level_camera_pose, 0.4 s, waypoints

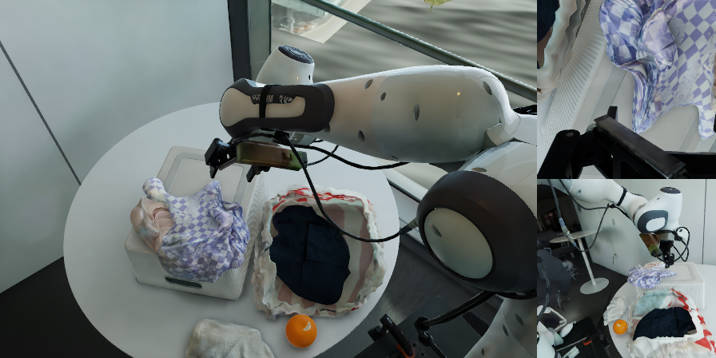R -90 694 602, -40 92 -6, -89 -40 -22, 88. Camera 969, 0 76 65, 100 0 0
R477674401460592494411460478088

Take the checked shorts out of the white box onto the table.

R471675402458590490413456478088
